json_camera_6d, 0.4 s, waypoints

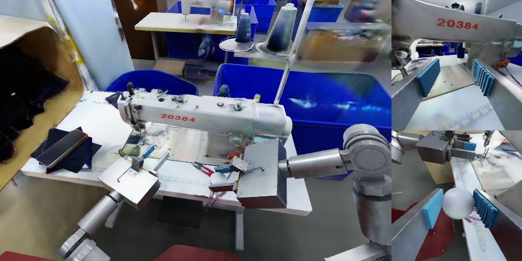R 58 125 483, -73 28 63, 32 -67 67, 45. L -119 71 591, 51 -59 62, 86 35 -37, 50. Base. Head 9 46. Camera 586, 0 -70 -72
{"right": {"position": [0.058, 0.125, 0.483], "rotation": [-0.611, -0.683, -0.401, 0.317, -0.675, 0.667], "gripper": 0.045}, "left": {"position": [-0.119, 0.071, 0.591], "rotation": [-0.002, -0.726, -0.687, 0.859, 0.351, -0.373], "gripper": 0.050}, "base": [0.000, 0.000, 0.000], "head": [0.151, 0.798]}

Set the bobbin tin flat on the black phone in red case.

{"right": {"position": [0.059, 0.127, 0.484], "rotation": [-0.614, -0.682, -0.396, 0.317, -0.673, 0.668], "gripper": 0.035}, "left": {"position": [-0.120, 0.071, 0.591], "rotation": [-0.002, -0.727, -0.687, 0.860, 0.350, -0.373], "gripper": 0.050}, "base": [0.001, 0.006, 0.010], "head": [0.149, 0.797]}
